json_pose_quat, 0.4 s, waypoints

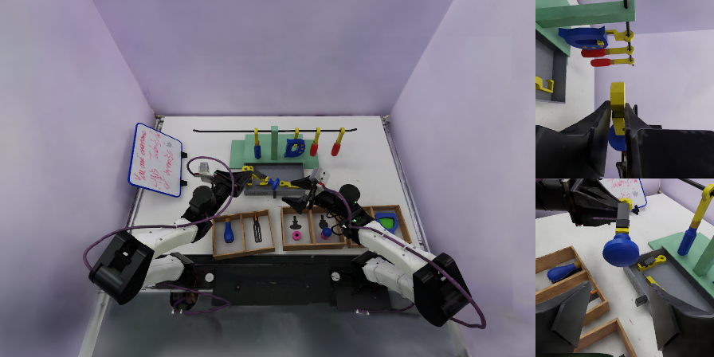R 236 -60 208, 45 89 -1, 89 -45 -1, 63. L 301 79 214, 85 -53 0, -4 -7 100, 14. Camera -165 7 950, 52 1 -86, 0 -100 -1
{"right": {"position": [0.236, -0.060, 0.208], "rotation": [0.371, -0.606, -0.372, -0.597], "gripper": 0.063}, "left": {"position": [0.301, 0.079, 0.214], "rotation": [0.602, 0.632, 0.318, 0.371], "gripper": 0.014}}

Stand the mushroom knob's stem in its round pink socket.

{"right": {"gripper": 0.064}, "left": {"position": [0.294, 0.072, 0.202], "rotation": [0.615, 0.619, 0.344, 0.348], "gripper": 0.000}}
